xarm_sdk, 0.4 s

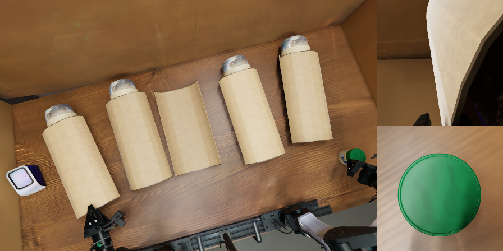R 119 -562 124, 41 -27 -87, -57 -82 -1, 101. L 252 453 143, 97 17 -18, -18 -5 -98, 14. Camera 313 70 1034, 15 -4 -99, -28 -96 0
right.set_servo_cartesian([119.2, -562.3, 123.8, -179.3, -29.5, -35.0])
right.set_gripper_position(834)
left.set_servo_cartesian([252.1, 453.0, 142.8, -100.4, -1.0, -79.7])
left.set_gripper_position(112)

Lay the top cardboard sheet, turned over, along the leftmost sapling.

right.set_servo_cartesian([119.4, -562.4, 124.0, -179.3, -29.4, -35.0])
right.set_gripper_position(837)
left.set_servo_cartesian([255.8, 456.9, 122.3, -102.7, -0.4, -78.5])
left.set_gripper_position(310)
